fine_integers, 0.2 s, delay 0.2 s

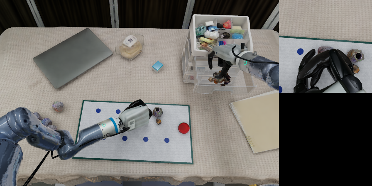R 482 -275 182, -22 40 -89, 96 26 -12, 36, tips -17 94 116, -31 128 135, -30 80 81, -46 82 72, -61 84 62. L 405 -4 42, 55 2 -83, 3 -100 0, 52, tips 24 92 119, 42 137 132, 35 83 74, 52 79 71, 66 78 58. Camera 9 -4 871, 49 -1 -87, 0 -100 1
48222,-27548,18213,-16679,-21213,-2524,3616,-1697,9443,11605,-3100,12790,13493,-3047,8024,8092,-4571,8174,7195,-6078,8358,6160,40496,-423,4189,-29961,-518,-9084,5211,2412,9205,11900,4216,13723,13220,3471,8268,7447,5211,7916,7092,6596,7788,5755

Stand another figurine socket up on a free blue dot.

48216,-27527,18212,-16679,-21212,-2524,4175,-1669,9504,11518,-3099,12751,13486,-3047,8024,8092,-4569,8174,7189,-6078,8358,6160,40444,-487,1919,-29951,-499,-9150,3938,2384,9271,11827,4217,13583,13211,3470,8269,7443,5211,7916,7092,6595,7788,5753
